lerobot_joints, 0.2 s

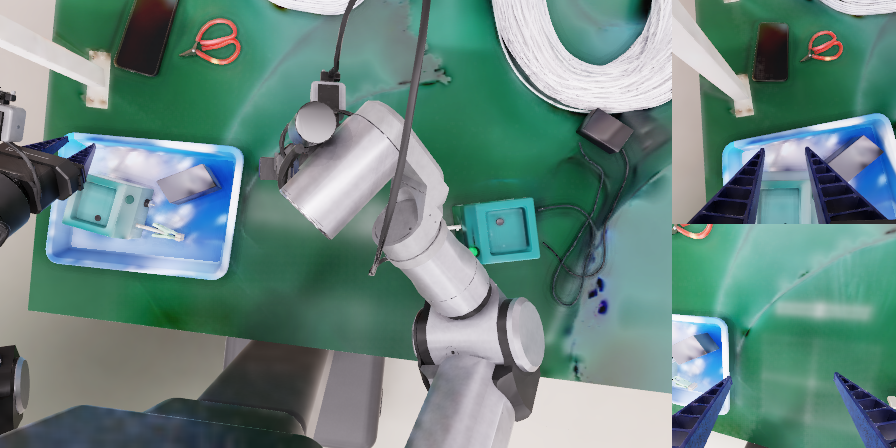R joints -45 -27 22 -108 -51 109 -42, 365 -81 151, 13 25 -96, 7 -97 -24, 103. L joints -4 27 11 -139 31 98 83, 365 278 172, 58 -8 -81, -15 -99 -1, 42. Camera 310 -166 868, -3 7 -100, 10 -99 -7
{"right_j1.pos": -45.1, "right_j2.pos": -26.6, "right_j3.pos": 21.8, "right_j4.pos": -107.9, "right_j5.pos": -50.8, "right_j6.pos": 109.1, "right_j7.pos": -41.9, "right_grip.pos": 100, "left_j1.pos": -4.2, "left_j2.pos": 26.8, "left_j3.pos": 11.5, "left_j4.pos": -138.9, "left_j5.pos": 31.1, "left_j6.pos": 97.9, "left_j7.pos": 82.7, "left_grip.pos": 41}

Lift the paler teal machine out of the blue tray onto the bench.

{"right_j1.pos": -45.7, "right_j2.pos": -21.0, "right_j3.pos": 25.9, "right_j4.pos": -104.3, "right_j5.pos": -49.4, "right_j6.pos": 108.8, "right_j7.pos": -36.9, "right_grip.pos": 96, "left_j1.pos": -2.9, "left_j2.pos": 29.3, "left_j3.pos": 13.7, "left_j4.pos": -137.1, "left_j5.pos": 35.0, "left_j6.pos": 102.8, "left_j7.pos": 83.7, "left_grip.pos": 40}
